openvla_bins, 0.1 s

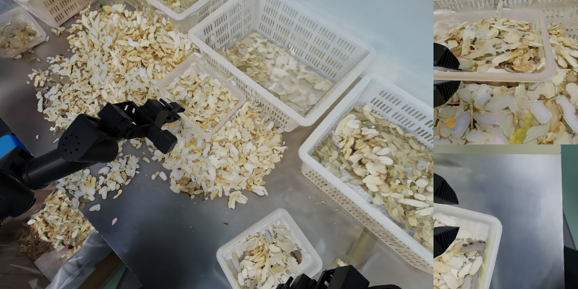R 171 405 601, -24 59 77, -71 -65 27, 29. L -123 -109 773, 49 -23 84, -49 73 48, 10. Camera 815, 0 -39 -92

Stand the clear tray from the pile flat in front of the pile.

128 128 128 128 128 128 81 122 132 119 127 130 133 0
